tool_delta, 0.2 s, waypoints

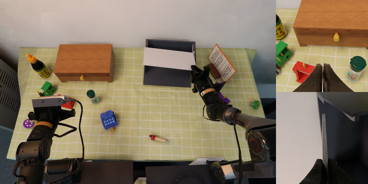R 235 693 417, -23 24 94, -11 96 -27, 5. L -295 615 235, -10 55 83, 100 5 8, 0. Camera 861, -1 91 40, 100 1 0

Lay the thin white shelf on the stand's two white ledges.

R505507500501500500495 L500500500
